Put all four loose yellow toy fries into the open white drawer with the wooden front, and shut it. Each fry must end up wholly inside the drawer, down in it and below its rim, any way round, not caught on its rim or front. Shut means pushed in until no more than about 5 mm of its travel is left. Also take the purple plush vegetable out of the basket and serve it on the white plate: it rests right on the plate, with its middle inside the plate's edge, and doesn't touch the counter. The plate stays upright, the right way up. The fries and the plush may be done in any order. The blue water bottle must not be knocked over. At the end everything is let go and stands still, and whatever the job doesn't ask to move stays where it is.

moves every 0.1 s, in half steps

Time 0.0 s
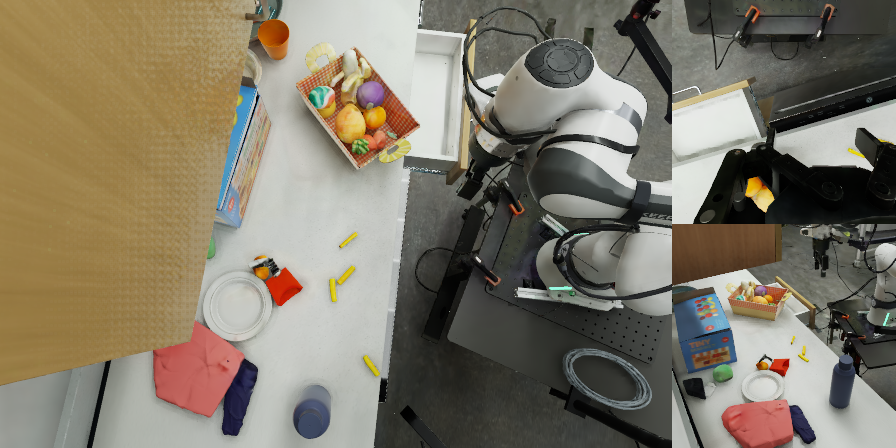C578 R561692317501600494458495409088e667605268

R494502509500500500486
R487504519500500500486
R478508534500498500488
R467508546500496500500
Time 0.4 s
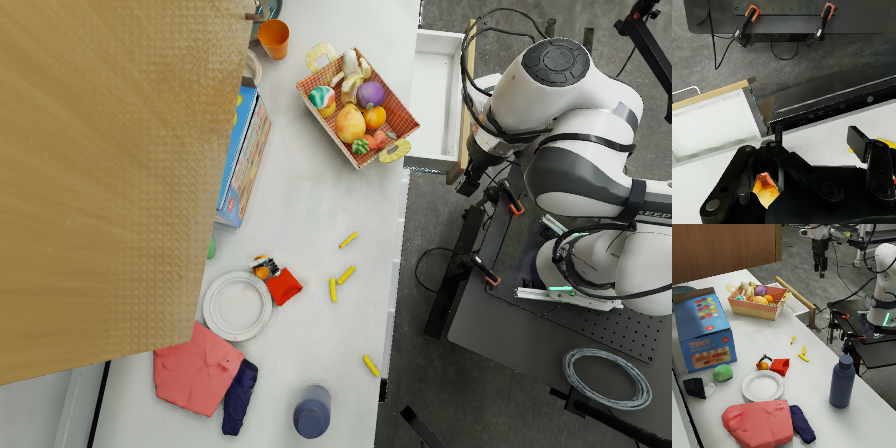C578 R560693318501600494458495409074e665605269

R455508568501486502500
R446508585501478502500
R438508595503464500500
R436506599503454500500
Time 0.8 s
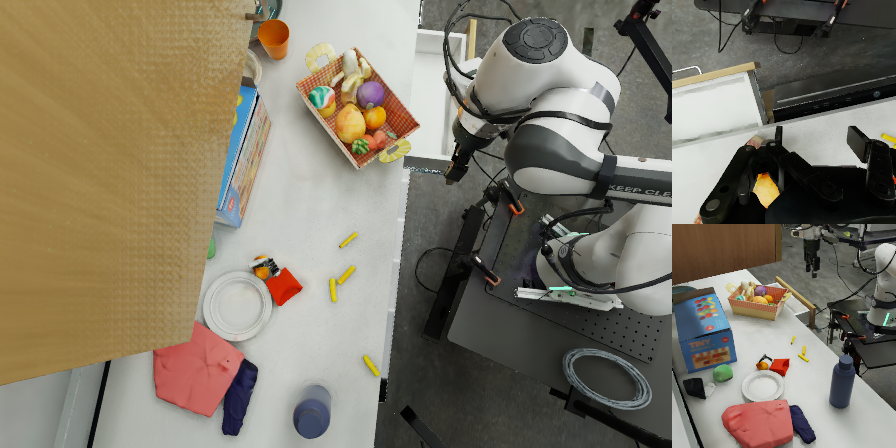C578 R555694325500600493465494406074e659603273

R435504597503448500500
R435500595504444502500
R438498588504442502500
R440496584504440502500
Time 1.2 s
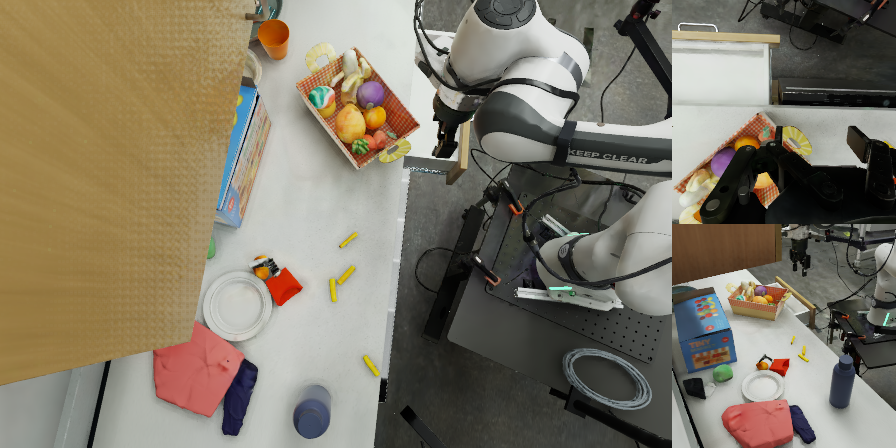C578 R547696338501600494494494400074e647601281

R440496581504440502500
R442494580506440501500
R442494580507440502500
R444494579507440502500
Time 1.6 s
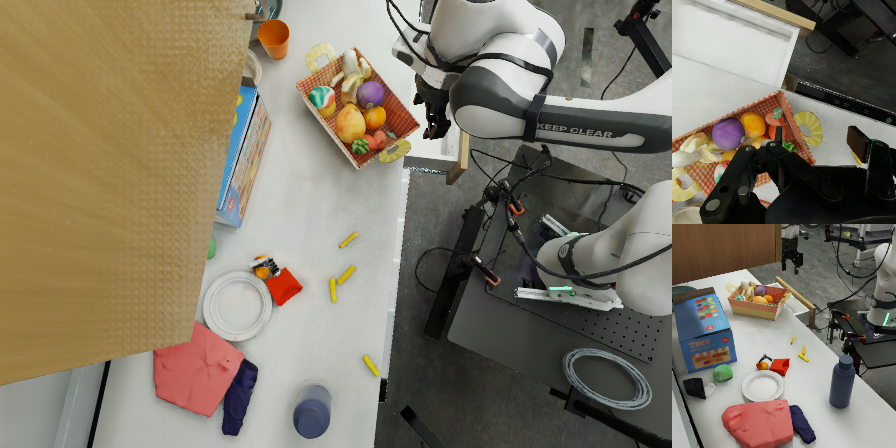C578 R540695348501600495523495403074e638602286

R444494579506440501500
R444496579504440502500
R442496577504440502500
R444496576503440500500
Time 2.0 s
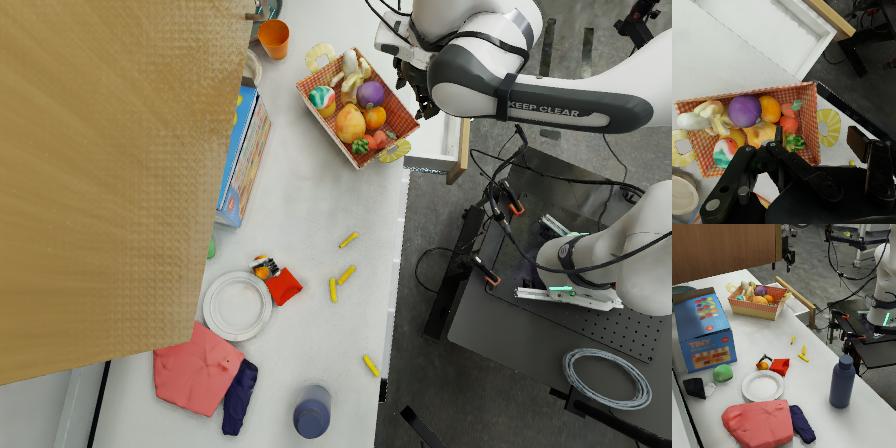C578 R534696358500600498550498413074e629603291

R443498574503440500500
R443498571501440502500
R445502570500440500500
R445504570498442501500
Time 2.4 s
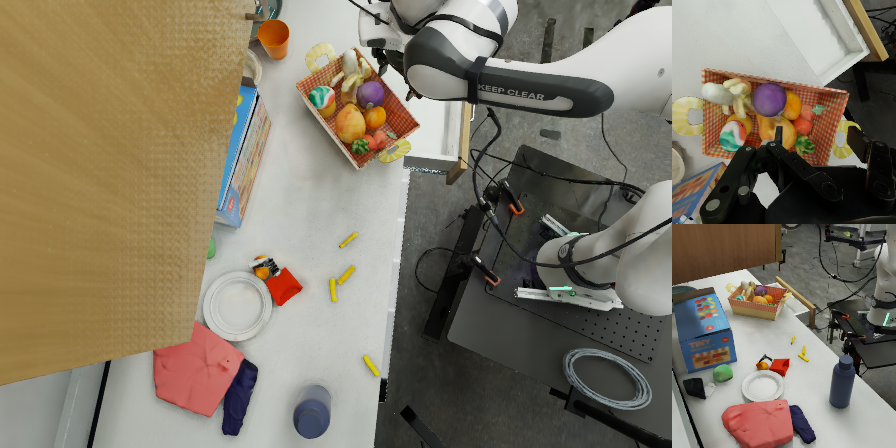C578 R527697367500600501573500432074e621606295

R448518568497444500500
R452528563497448500500
R463526547497462500500
R469532532496474501500
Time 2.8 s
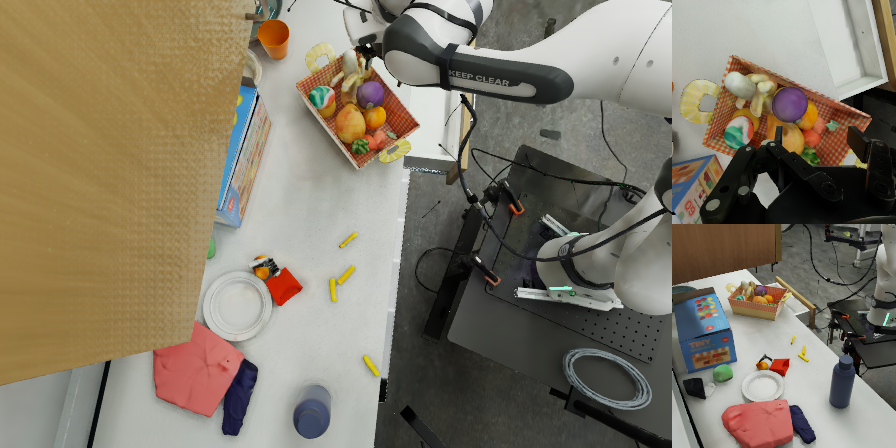C578 R522700375501600502586500449074e614610300

R475532521497482502500
R479530513495488504500
R481526511496490505500
R481520511498492507500
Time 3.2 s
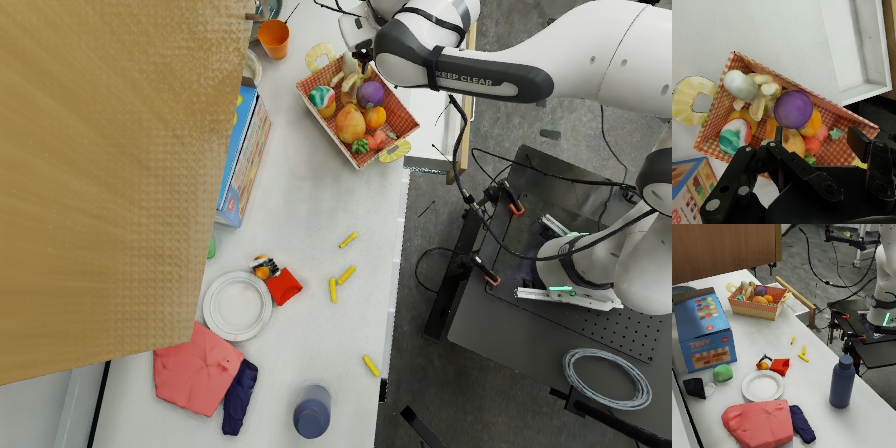C578 R521707377503600500589497455074e610612302

R481516511499494506500
R483514507499496506500
R484514505499498506500
R485516503498498507500
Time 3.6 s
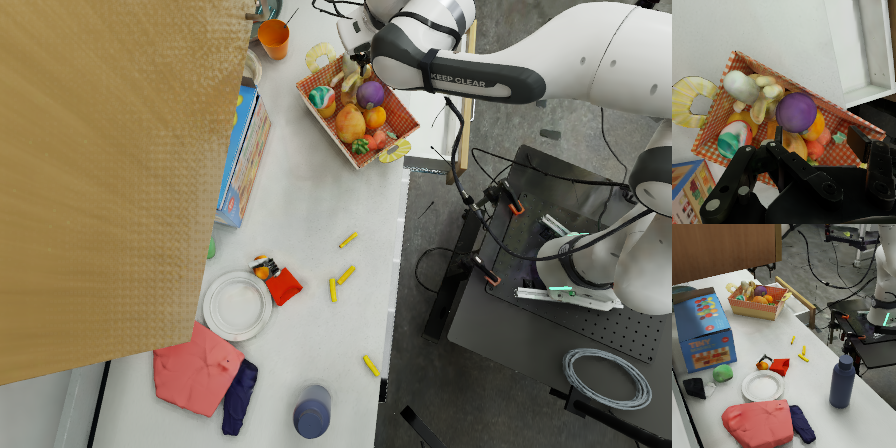C578 R520710377503600501590497456074e609613303

R486514505498498507500
R488510504498498507500
R490504503498498507500
R488500501498498507500
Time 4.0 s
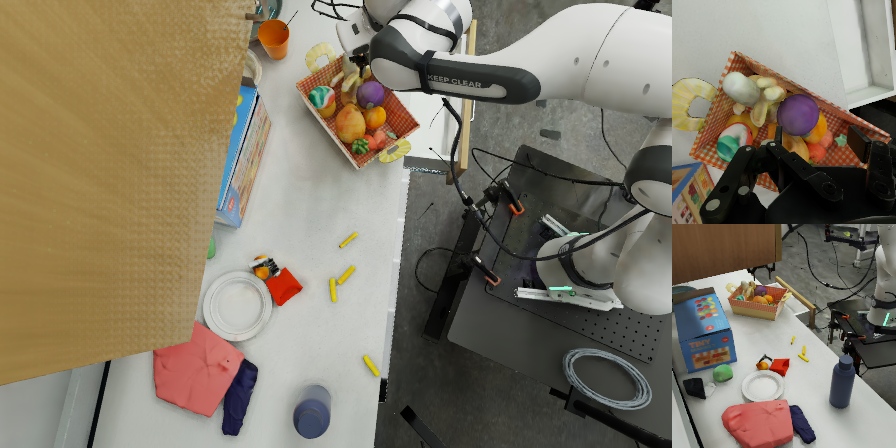C578 R520711378503600500590497456074e608614303

R490498500498498507500
R490498500499498506500
R493498500
R496498501
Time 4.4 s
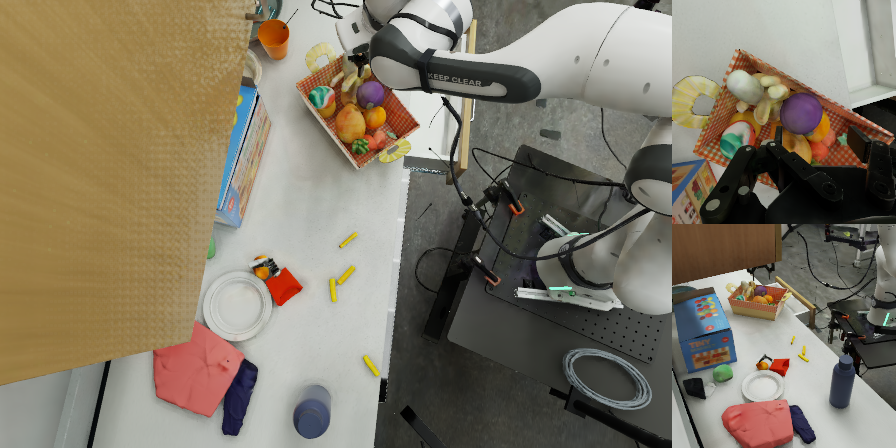C578 R519711378501600500590499457074e608614304

hold
hold
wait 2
R500512500
R500526500
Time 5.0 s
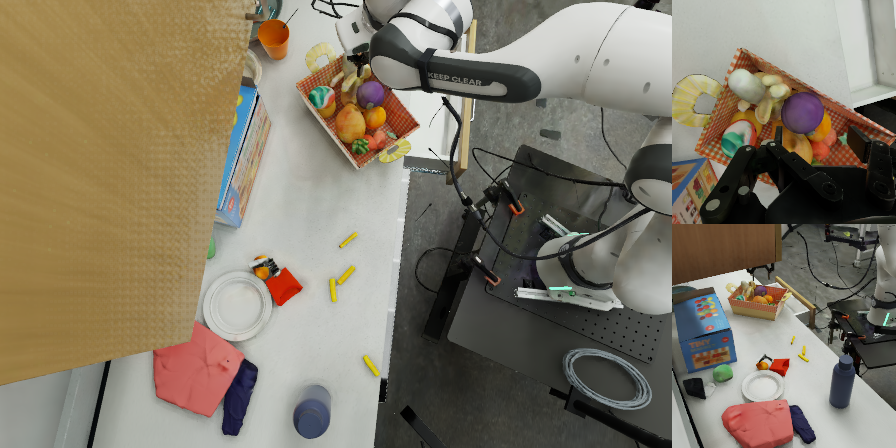C578 R519711378500600500590500457074e608614304

R500542500
R498554501
R498558501
R497556502
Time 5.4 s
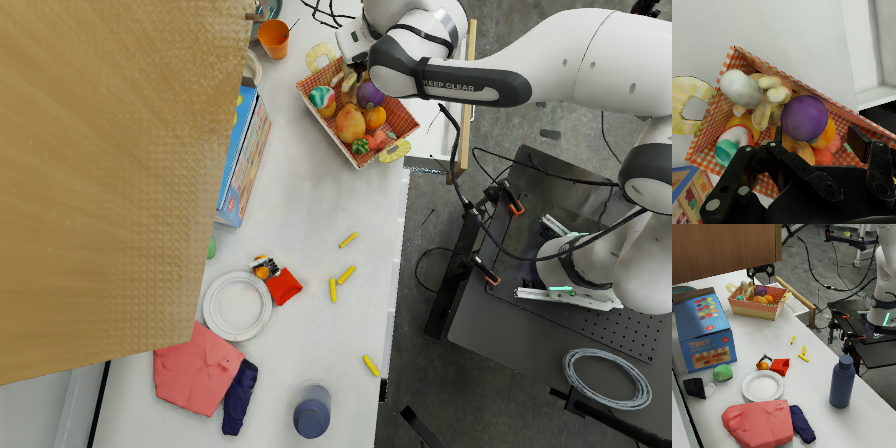C578 R519717378500600500590500457074e607615304

R497548502
R497540502
R498530501
R498526501
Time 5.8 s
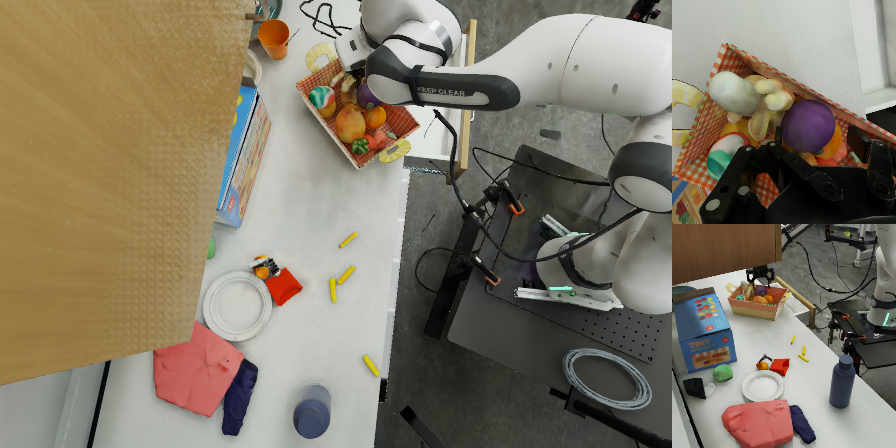C578 R518724378501600500590499457074e605616306

R498522501
R498522501
R498522501
R498520501
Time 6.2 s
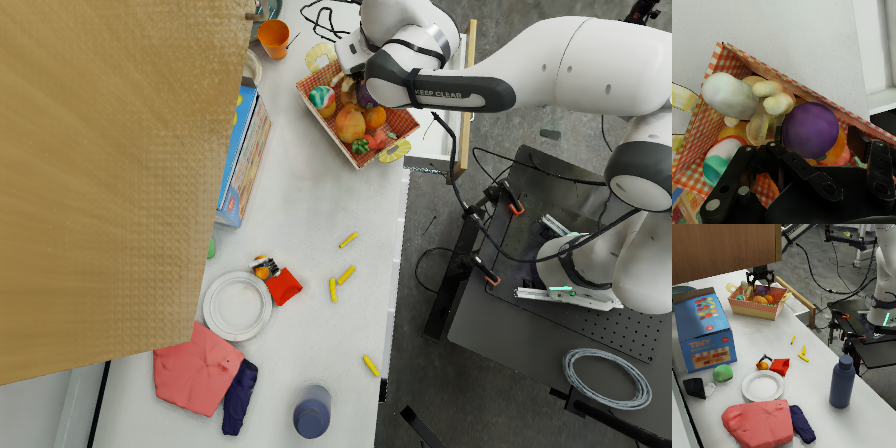C578 R518727378501600500590499457074e604617306

R498514501
R498510501
R498506501
R498504501
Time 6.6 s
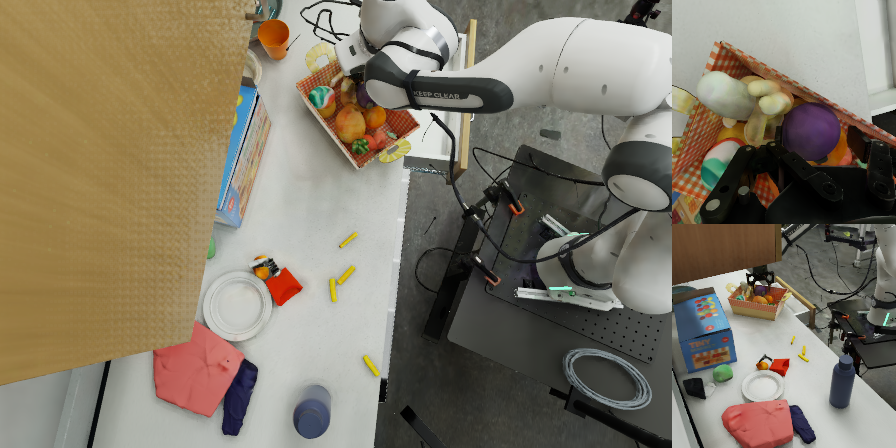C578 R518728378501600500590499457074e603617306

hold
hold
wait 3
R500500500498500501460
R500498500498500501460
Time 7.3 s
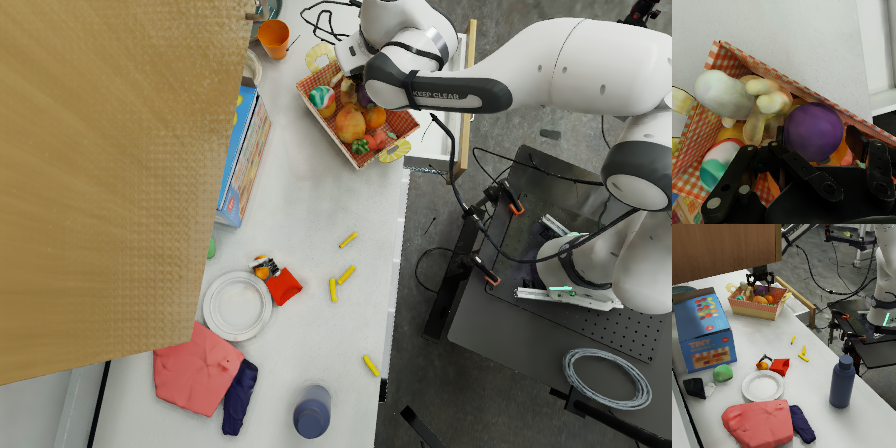C578 R518728378500600500590499457066e603618307

R500498500500500500460
R500498500500500500460
R500498500500500500460
R500498500500500500460
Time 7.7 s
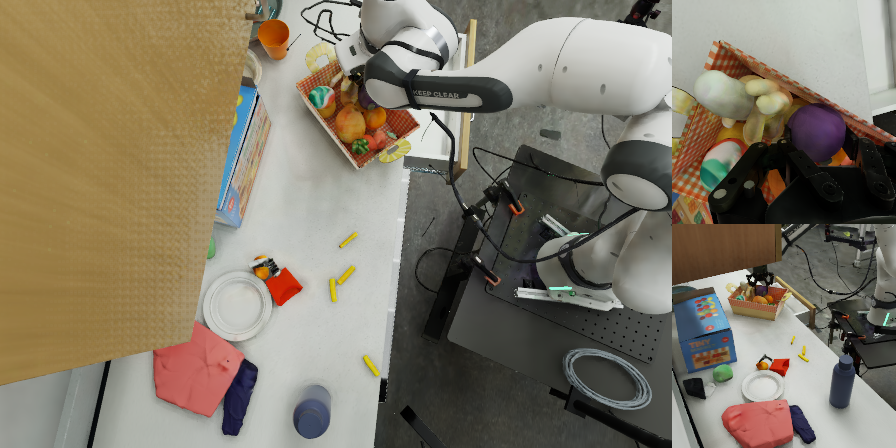C578 R518728378500600499590500457056e603618307

R500478500500500500460
R500458500
R500430500
R505406496
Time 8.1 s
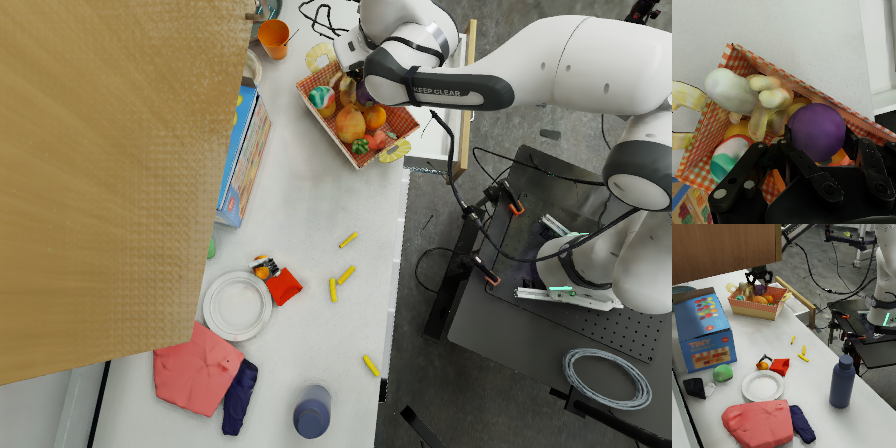C578 R517724379499600500590501457056e604617306

R510390490
R509384486
R501396467499500498490
R491412450497500500490
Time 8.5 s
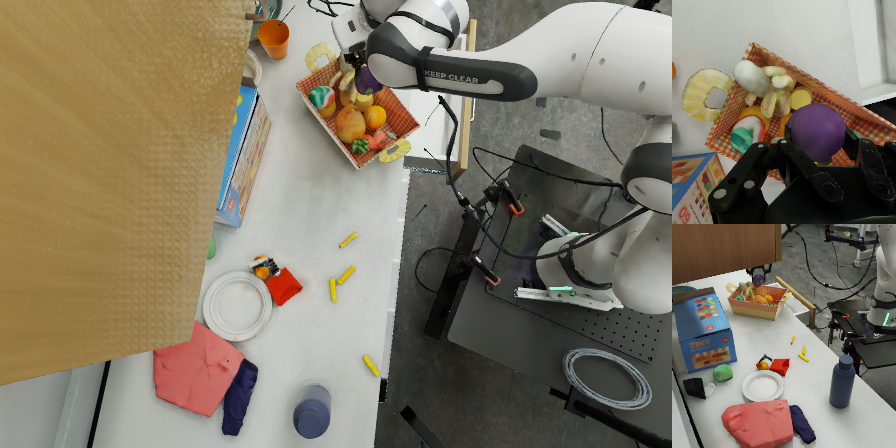C578 R515709378497600500591503458056e607614304

R481438430496500501490
R471460417496502501490
R467476408494504502490
R463488403494504502490
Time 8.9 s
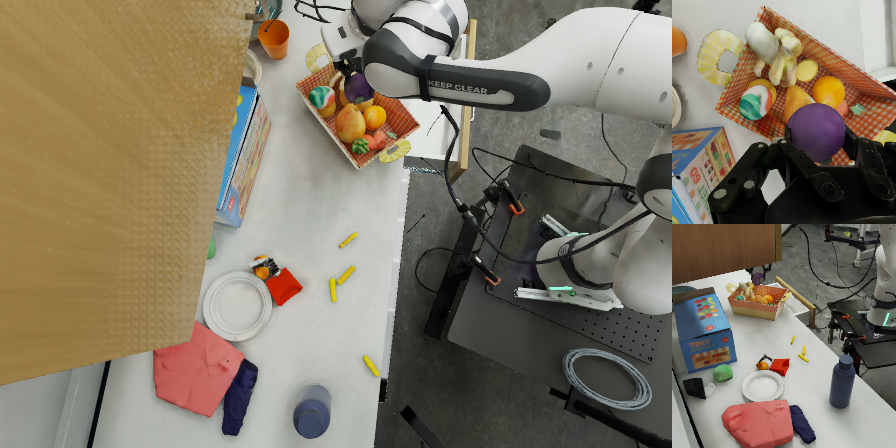C578 R509704369494600499591505460056e609612301

R465494402494504505490
R468496402495504506490
R467498405496506508490
R467498408496506508490
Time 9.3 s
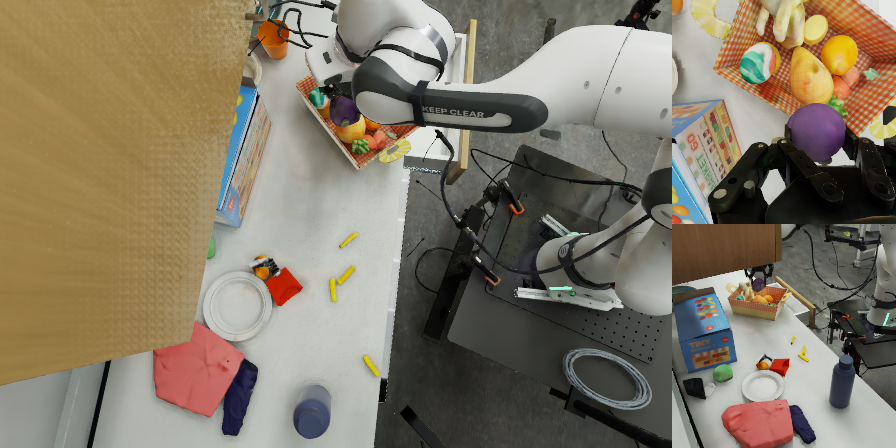C578 R500704354490599495591507460056e608612298

R467500408496506508490
R465502409496506508490
R465504409496504508490
R465506409496504508490
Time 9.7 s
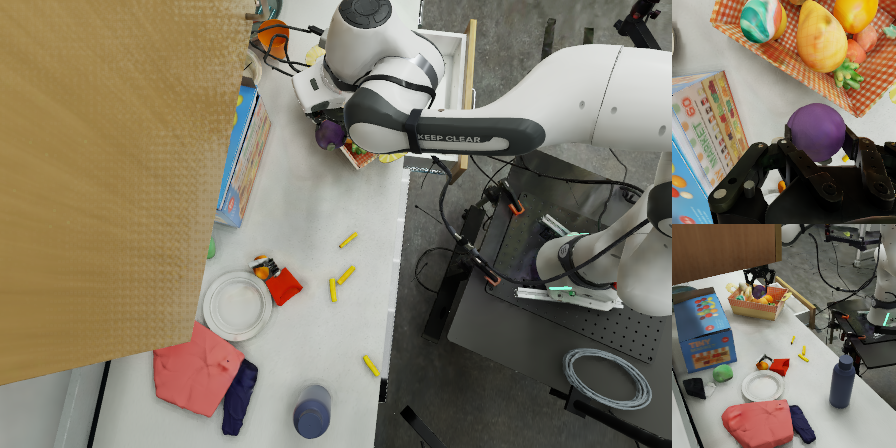C578 R493705341486599493591510460056e608612296

R465506412496504508490
R465506412497506510490
R463508413497506510490
R462510411496506508490
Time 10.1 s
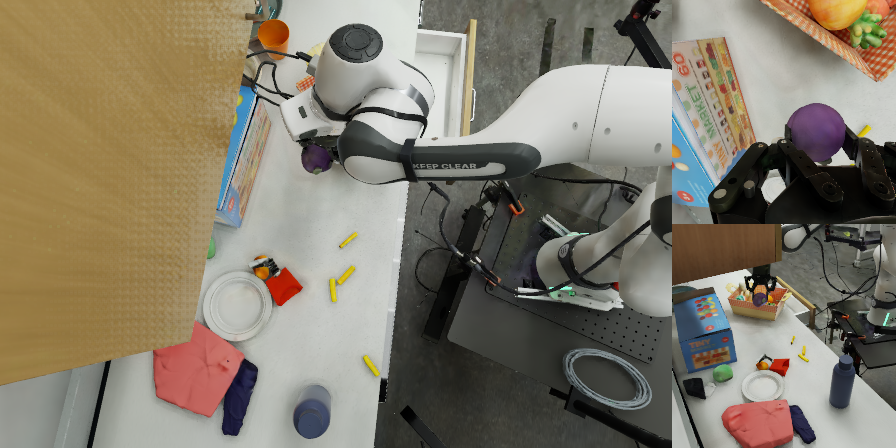C578 R485706328481598491591514460056e607612294

R462510411496504508490
R459512414496504508490
R456514416496504508490
R454518417496504508490
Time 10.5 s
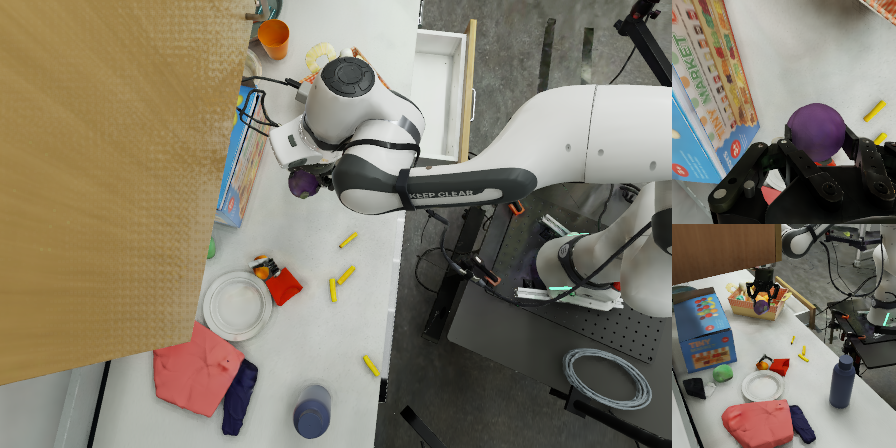C578 R479706317477597489590517460056e606612292

R453520415496504508490
R453520415496504508490
R450520415495504506490
R448520416495504506490
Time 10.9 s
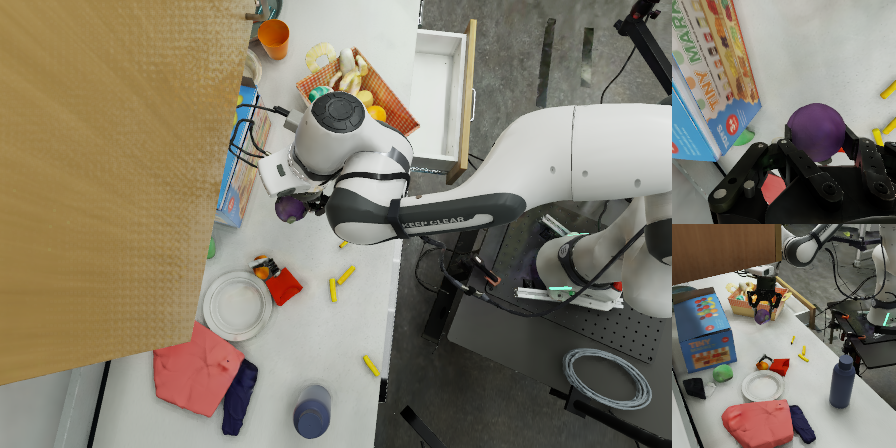C578 R472709305473595487590520460056e603613290

R447518417495504506490
R442518418496504508490
R440516418496504508490
R438518416496504508490
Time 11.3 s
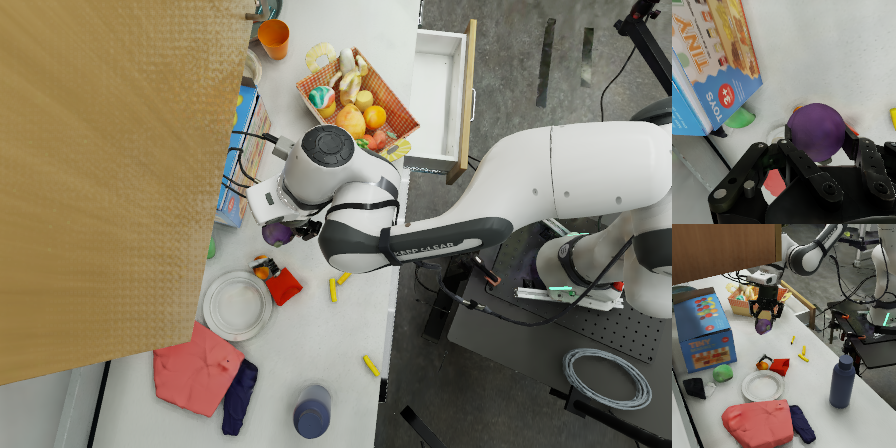C578 R466711292469594485589523460056e599615288

R437518415495504506490
R436520416495504506490
R437520417495502506490
R435522419496502505490
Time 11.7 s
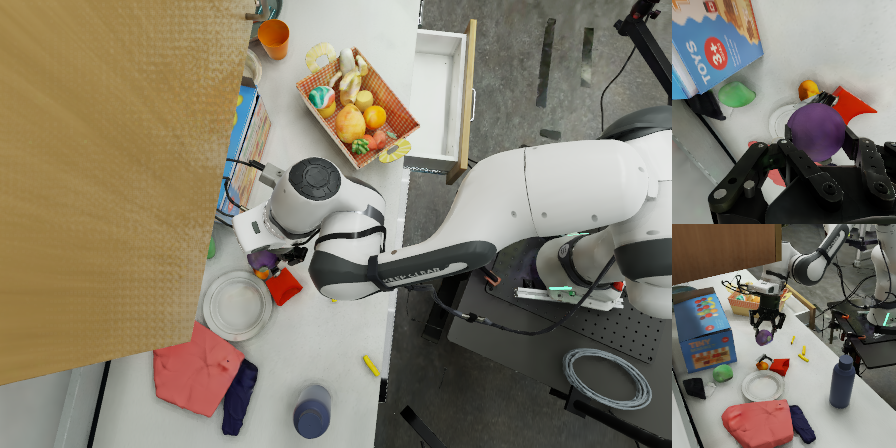C578 R457714278465592482588526459056e593619286

R435524419496502505490
R432524418498502507490
R432526418498502507490
R434530420499502506490
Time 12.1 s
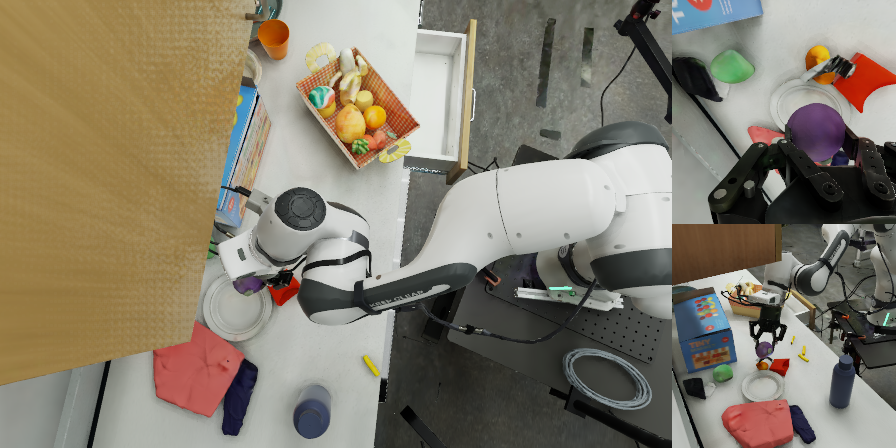C578 R449717266462590479587527459056e587625283

R434538424499502506490
R434546427
R442560438501502504490
R449568451
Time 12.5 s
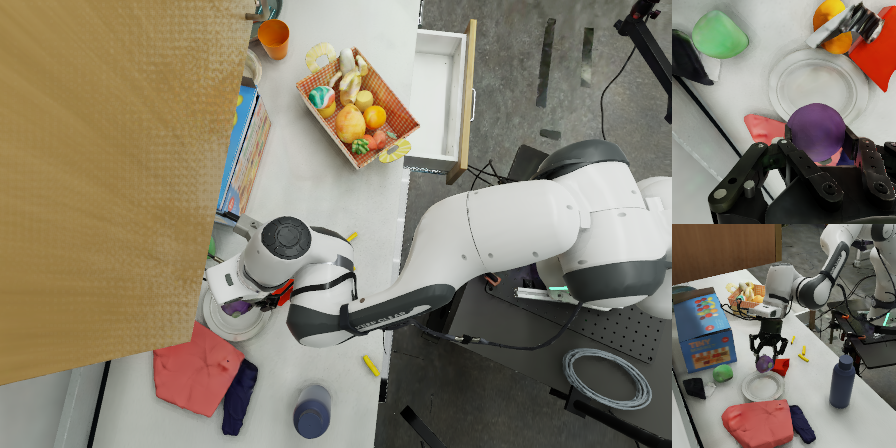C578 R442723256460589476586528458056e581631280

R461560467
R471556481
R480548490
R485540493
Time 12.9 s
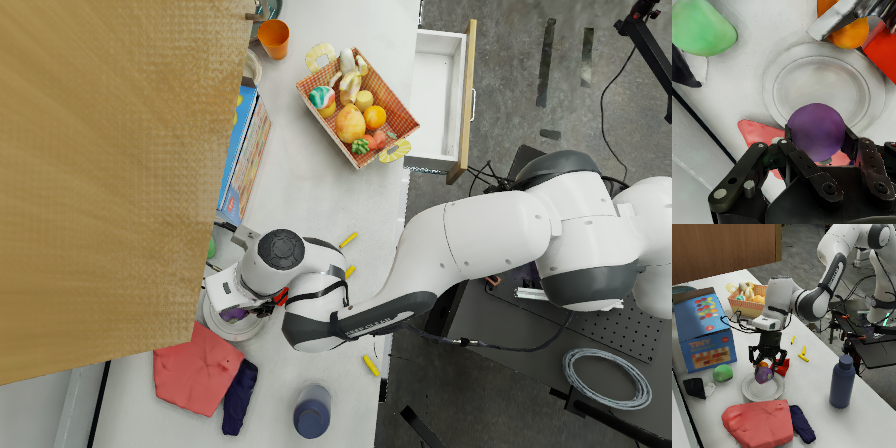C578 R439732253459588476586528458056e576637279

R490536493
R491530492
R493526490
R493522490
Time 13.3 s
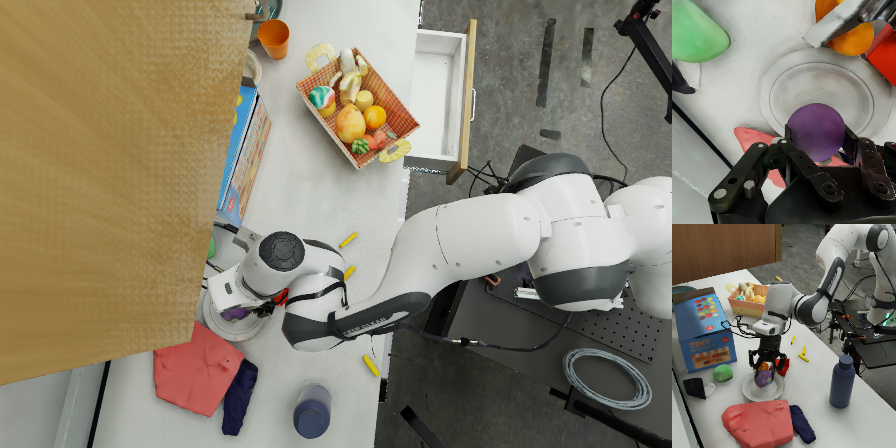C578 R439736253459588476586528457056e575639279

R494522492
R494522492
R494520492
R494514492
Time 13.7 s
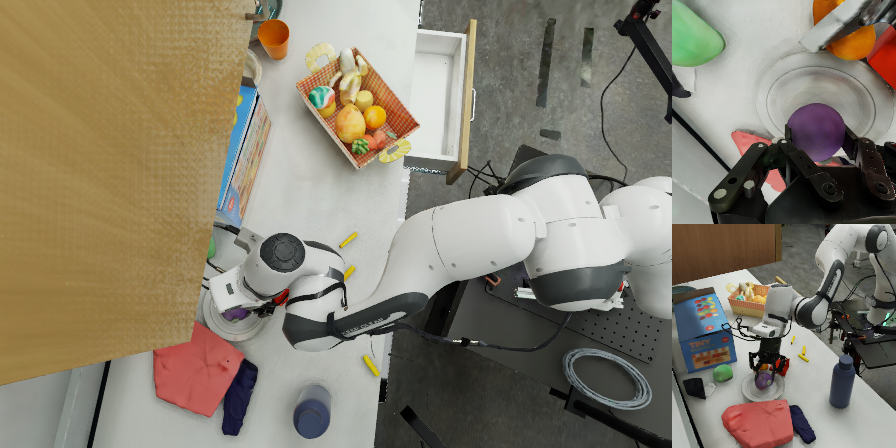C578 R439738253459588476586528457056e574640279

R494510492
R494506492
R495506494
R495506494
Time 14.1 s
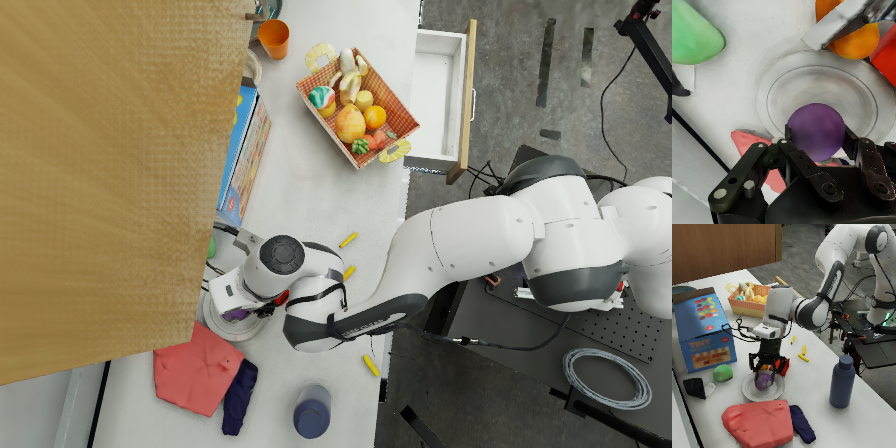C578 R438739253459588477586529458056e574641279

R496506495
R498504497
hold
R500504503
